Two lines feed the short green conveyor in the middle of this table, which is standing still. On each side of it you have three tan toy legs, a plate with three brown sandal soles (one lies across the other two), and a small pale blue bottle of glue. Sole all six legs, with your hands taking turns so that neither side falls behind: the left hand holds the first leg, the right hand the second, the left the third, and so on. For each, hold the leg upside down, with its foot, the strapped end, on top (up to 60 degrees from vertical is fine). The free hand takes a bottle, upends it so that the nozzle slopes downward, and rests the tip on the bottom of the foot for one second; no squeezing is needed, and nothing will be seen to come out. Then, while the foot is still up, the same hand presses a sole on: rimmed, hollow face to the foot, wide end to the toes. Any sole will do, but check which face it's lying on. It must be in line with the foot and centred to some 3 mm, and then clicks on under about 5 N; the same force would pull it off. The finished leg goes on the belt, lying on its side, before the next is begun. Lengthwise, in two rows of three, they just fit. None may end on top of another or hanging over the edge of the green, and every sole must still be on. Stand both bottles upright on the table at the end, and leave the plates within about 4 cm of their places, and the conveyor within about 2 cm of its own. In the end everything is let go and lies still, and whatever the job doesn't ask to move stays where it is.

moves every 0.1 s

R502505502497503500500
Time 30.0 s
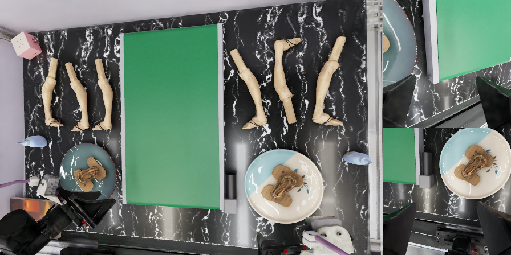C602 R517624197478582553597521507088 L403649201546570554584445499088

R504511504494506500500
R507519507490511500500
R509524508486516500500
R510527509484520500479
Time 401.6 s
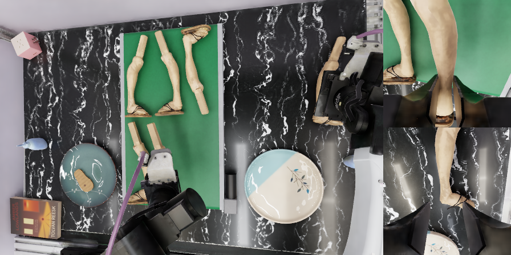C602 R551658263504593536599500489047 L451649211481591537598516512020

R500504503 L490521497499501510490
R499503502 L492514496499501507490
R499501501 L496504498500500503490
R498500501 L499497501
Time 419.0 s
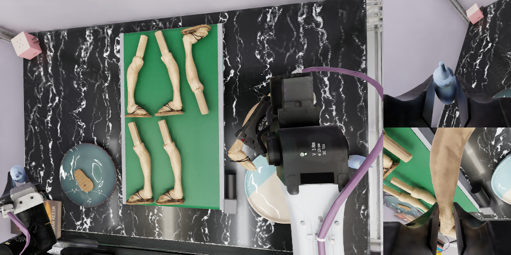C602 R497638244470594514575532442020 L359622222456505590566569529029

R455481476490508516490 L520500480489500518490
R462482478491506514490 L515500482491500515490
R460481478491506515490 L513499483491498515490
R459480480490507516490 L513497483491498516490
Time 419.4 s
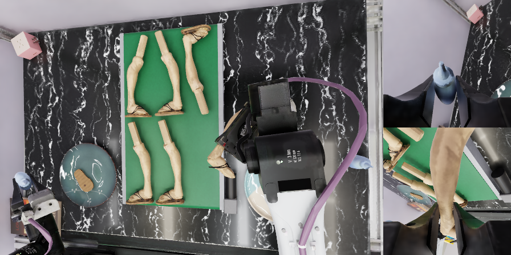C602 R487635240462592510569536437020 L365620219458504591558578523029

R454480479489507517490 L519495483491499517490
R461482482491506514490 L514494486493499514490
R459481483490505515490 L514490487494498514490
R458479485490506516490 L515487487494498515490
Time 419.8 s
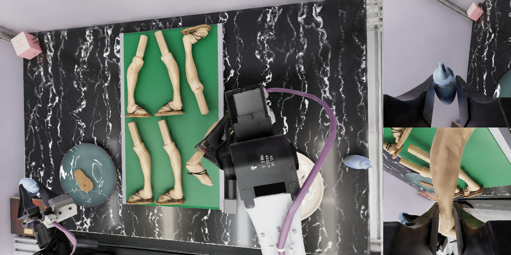C602 R476632237453588505562537431020 L371619216460505592547587516029

R454477486490506518490 L522484487494500517490
R461480488492505516490 L516489489494499514490
R459479489492504516490 L516491489493498515490
R458479490491504515490 L518491489492498516490
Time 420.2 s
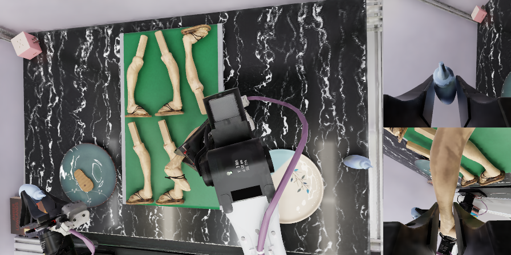C602 R463629234443582501554538425020 L379614213462503593534593511029

R454478489491504516490 L524490489492500518490
R452478490493503514490 L531488488490500522490
R452478492495502512490 L534487487489500525490
R467482495496502509490 L524490489491499520490
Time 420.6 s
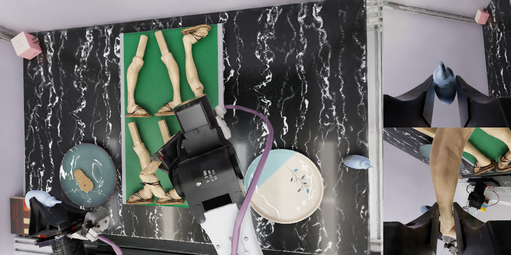C602 R450624231437577498549538422020 L390610211467503594517598503029

R480487499497501507490 L525490489491499521490
R492495501496501506490 L525491488490498524490
R497499502496501505490 L537490489488500527490
R497501501496500504490 L542490489487501529490
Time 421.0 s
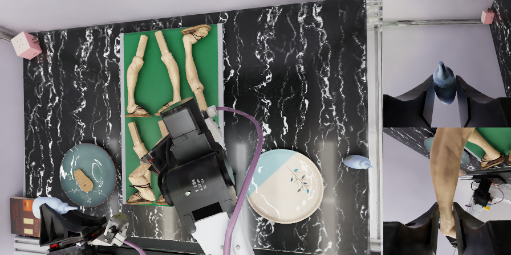C602 R447621231435576499547539421020 L401606209469504595498600495029

R497502501497500504490 L540492490486500530490
R498502501497500503490 L538494490486500532490
R499501501498500503490 L537497491486500532490
L535499491486500533490
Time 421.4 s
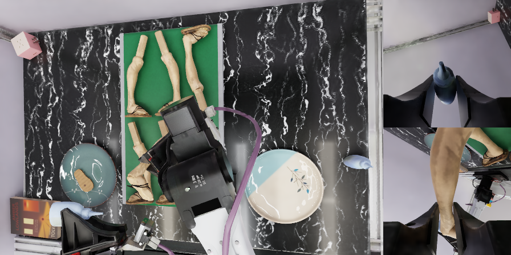C602 R446621230433574497547539420020 L414603209472508596477596485029

L533500491487500533490
R501502500 L531500491487500533490
R502503500 L516501490491499526490
R502504499 L513498491493499524490
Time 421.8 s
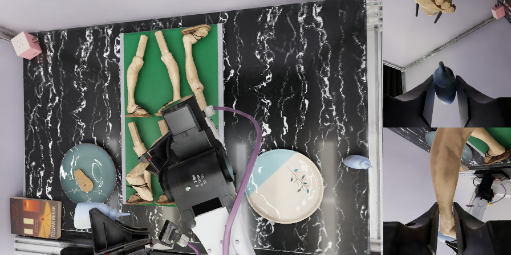C602 R446621231432573497546539420020 L429603209471516594454584472029

R501503499 L510497491494500522490
R501502499 L515494492495501520490
L513495492496501517490
L510496492497501515490
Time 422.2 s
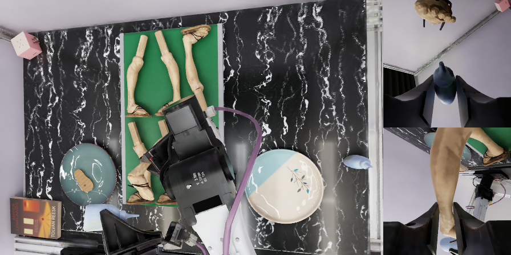C602 R446622230432573496546539420020 L434602209469517594443576467029

L508496493498501512490
L508496494498501511490
L508496494499501509490
L508497494499501509490
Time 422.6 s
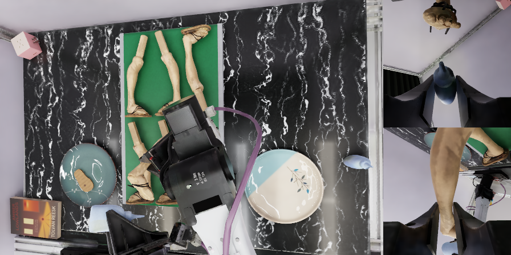C602 R446622230432573496546539420020 L437602209469518593440573466029

L508497494499501509490
L508497494499502509490
L506497494500502508490
L503497494500501507490
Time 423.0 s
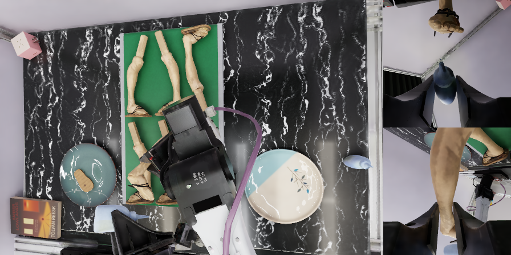C602 R446622230432573496546538420020 L439602209468519593439571465029

L502496494501501507490
L501496494501501507490
L500497494501501507490
L500497494501502506490
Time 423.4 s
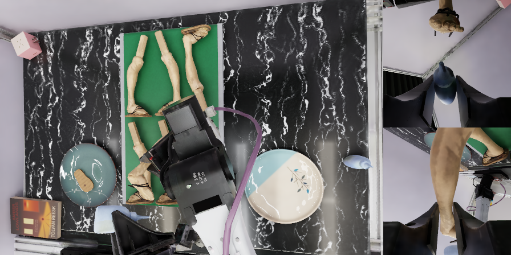C602 R446622230432573496546538420020 L440602209468519593438569464029

L500497495501501505490
L500497497502501504490
L498497498502500504490
L499497500502500503490
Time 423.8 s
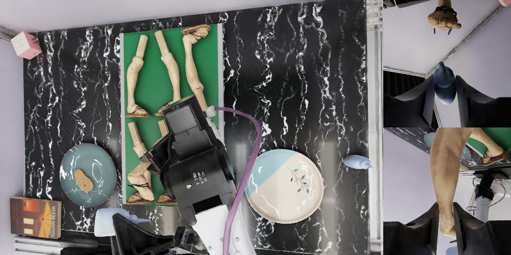C602 R446622230432573496546538420020 L440601208469519593435568465029

L499498500
hold
hold
hold
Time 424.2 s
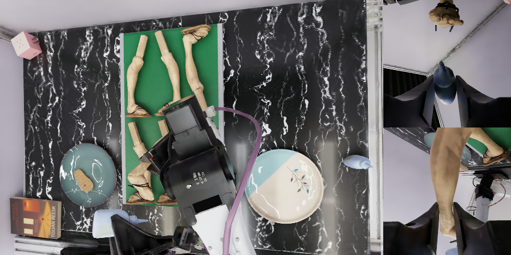C602 R446622230432573496546538420020 L440601208468517593435568466029

hold
hold
hold
hold
